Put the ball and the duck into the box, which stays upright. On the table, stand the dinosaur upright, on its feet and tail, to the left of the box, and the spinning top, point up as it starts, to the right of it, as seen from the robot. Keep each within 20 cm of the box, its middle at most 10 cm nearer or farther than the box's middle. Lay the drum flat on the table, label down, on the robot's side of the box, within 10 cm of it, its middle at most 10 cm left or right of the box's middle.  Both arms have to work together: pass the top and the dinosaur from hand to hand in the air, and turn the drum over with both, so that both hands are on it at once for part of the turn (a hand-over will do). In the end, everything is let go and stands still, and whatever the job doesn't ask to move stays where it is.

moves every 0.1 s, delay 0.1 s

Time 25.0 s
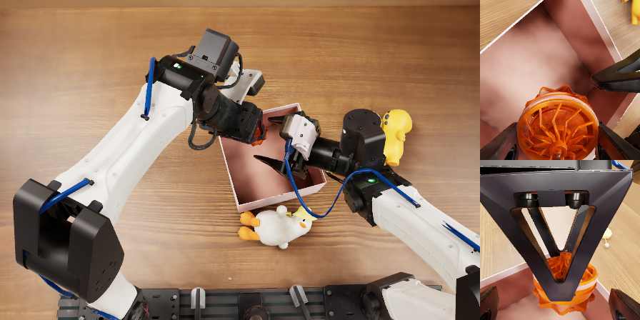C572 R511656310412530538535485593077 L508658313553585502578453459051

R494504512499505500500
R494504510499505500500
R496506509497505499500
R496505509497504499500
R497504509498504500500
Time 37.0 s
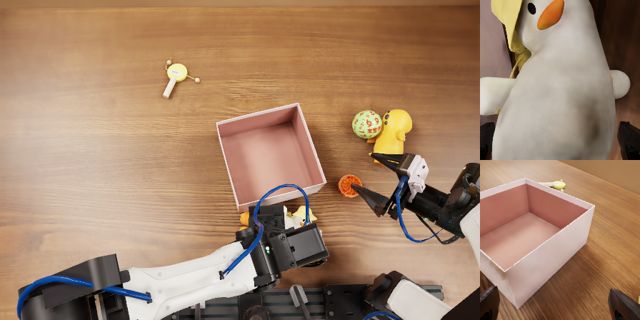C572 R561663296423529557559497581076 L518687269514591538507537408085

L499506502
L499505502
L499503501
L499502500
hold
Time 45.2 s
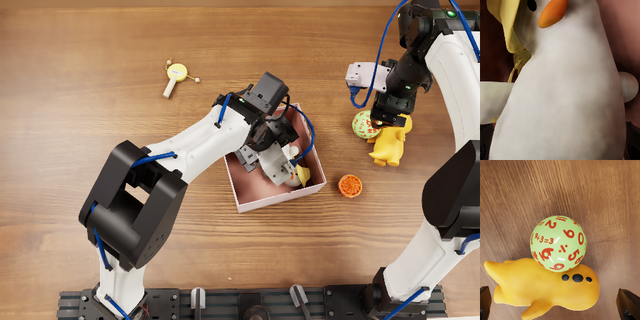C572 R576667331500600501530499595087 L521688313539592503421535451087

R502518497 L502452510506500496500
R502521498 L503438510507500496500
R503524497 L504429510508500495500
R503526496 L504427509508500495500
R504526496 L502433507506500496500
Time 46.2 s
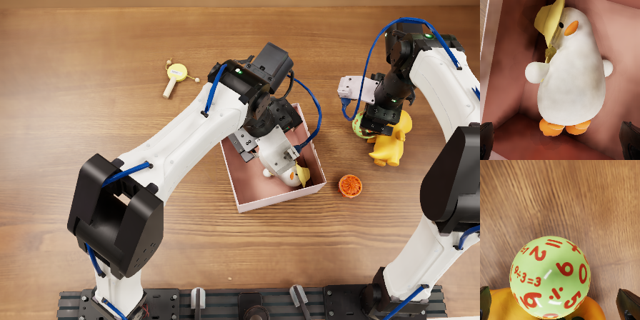C572 R576681332500600501531499595087 L519668312536593500420531449087

R503515496 L502474505506500496500
R504514496 L502474505506500496500
R504513495 L502476505506500497500
R503513496 L501483503504501498500
R503512495 L500493501
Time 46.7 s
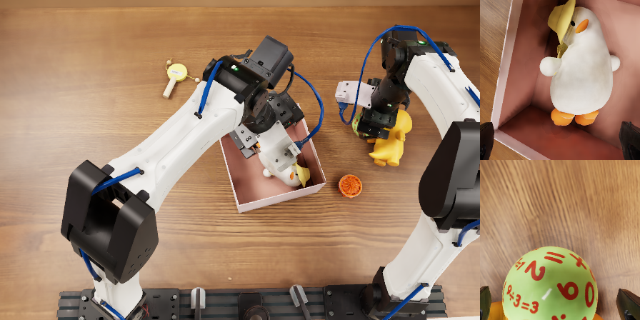C572 R576686332500600501531499595087 L520663314539592504421536450087

R503511495
R503510495 L500503500
R503509496 L500503500
R503509496 L500503500
R503508496 L500503500
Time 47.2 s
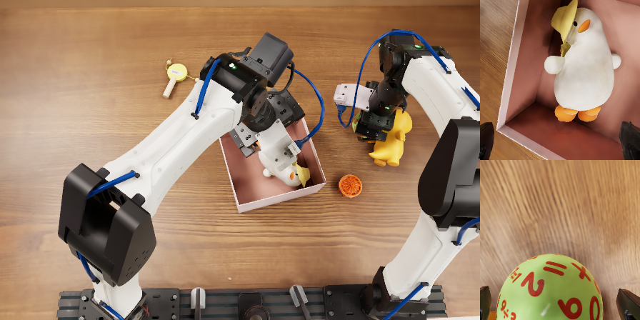C572 R576688332500600501531499595087 L520661314539592504421536451087

R503506495 L500503500
R504505495 L500503500
R504504496 L500503500
R503504496 L500503500
R503504497 L500503500
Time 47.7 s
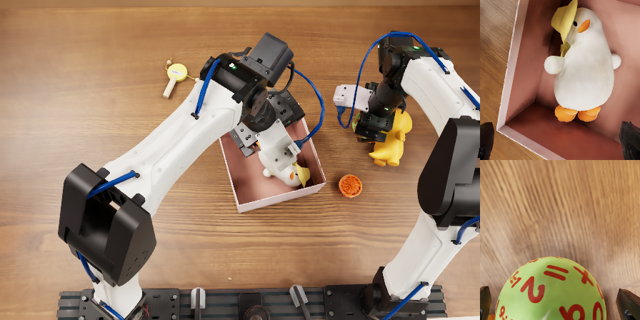C572 R576689331500600500530500595087 L520661314539592504421536451087

R503503497 L500503500
R503501498 L500503500
R503501499 L500503500
R502500500 L500503500
L500503500
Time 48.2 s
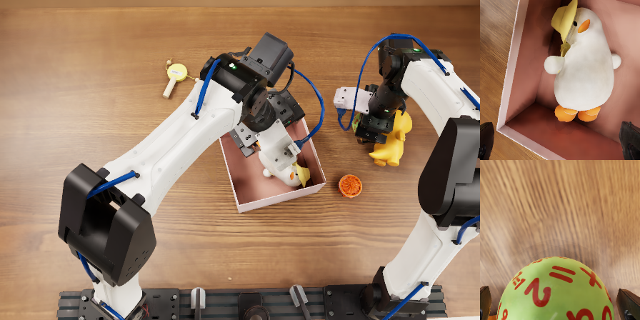C572 R576690331500600499530501595087 L520661314539592504421536451087

L500502500
L500502500
L500502500
L500502500
L500502500
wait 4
R501500500500500500460 L500500500500500500460
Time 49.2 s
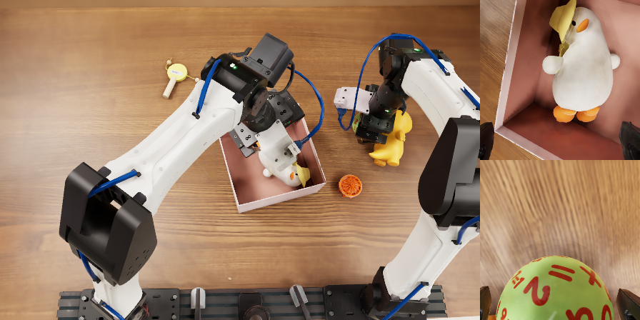C572 R576690331500600499530501595087 L520662314539592504421536451087

R501500500500500500460 L500500500500500500460
R500500500500500500460 L500500500500500500472
R500500500500500500460 L500500500500500500489
R500500500500500500460 L500500500500500500495
R500500500500500500460
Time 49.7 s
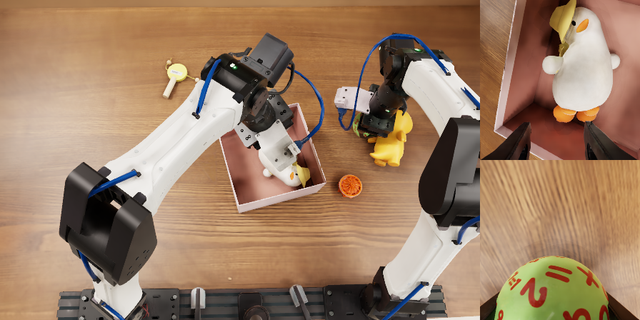C572 R576690331500600499530500595057 L520662314539592504421536451038

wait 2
R495493505501500500490 L494503500499496498500
R491486511502500500490 L488505501497492496500
R485474515 L479504503496485493500
R479463518503500500490 L474497503495480489500
R481470515503500500490 L482488500496484490500
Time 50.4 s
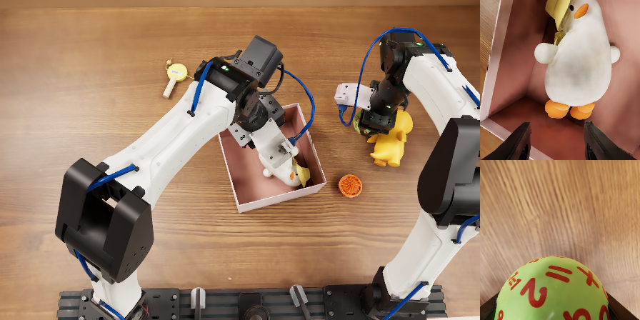C572 R576688331500600499530501595057 L517666316539592505424536446038

R486467512504501501490 L487482498497486489500
R491462506502502501490 L489485498498487489500
R491453507504502501490 L486488499497485489500
R491459510506501501490 L487488498497488490500
R481463502505498502490 L488488498497487490500
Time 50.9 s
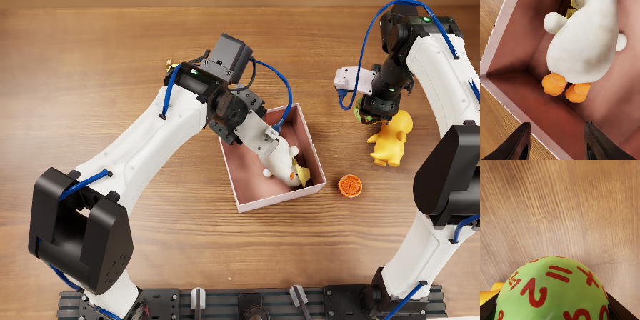C572 R573675333500600497530502595057 L510665319547588512440541432038

R472462494503495503490 L487488499498486489500
R465457490504494504490 L484489500497485488500
R459457490507492506490 L483489500497484488500
R455460488508492507490 L483490499497484487500
R452465485507491508490 L484490498496484487500
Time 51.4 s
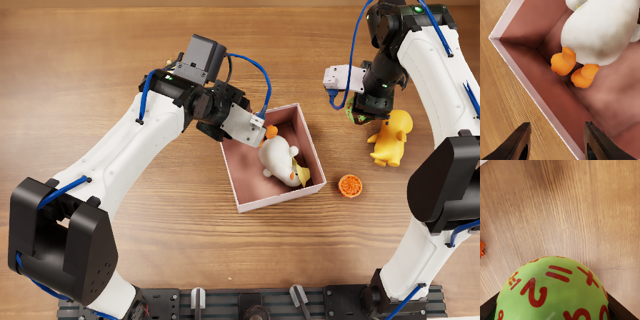C572 R564666329500600495522505597057 L503664323553582521459546421038

R463474486504493507490 L489491496496489490500
R464480482502494507490 L489491497497489490500
R462483479501493508490 L488492498498487489500
R454481475502491508490 L483493499497485488500
R451480474502490509490 L482493499496484488500
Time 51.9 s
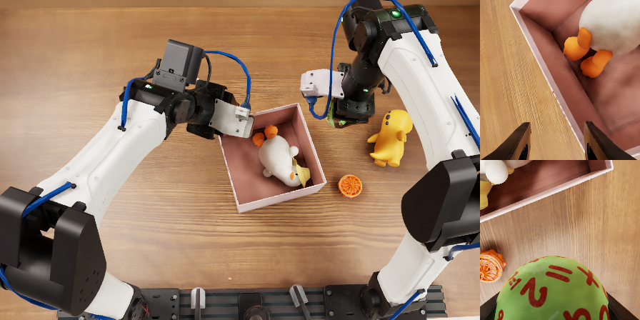C572 R552661325496600497511504599057 L498664326557578528475548416038

R451481474502490509490 L482494499496483487500
R455484476502492509490 L484495498496484487500
R456486476502492509490 L483496498496484487500
R455487476502492510490 L482496499496483486500
R459487478502493509490 L483496497496485488500
